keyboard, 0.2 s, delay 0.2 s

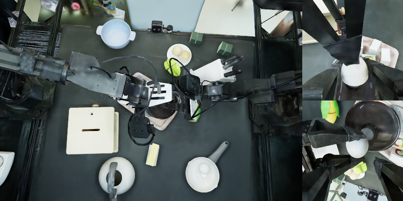R 26 575 144, 44 89 9, -90 44 6, 50. L 38 622 149, -90 44 3, 3 0 100, 34. Camera 754, 0 97 22, 100 0 0

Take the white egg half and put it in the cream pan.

R> d22 f21 w53 k6 q10 j4 z5 L> d16 s35 i1 q5 l2 x10
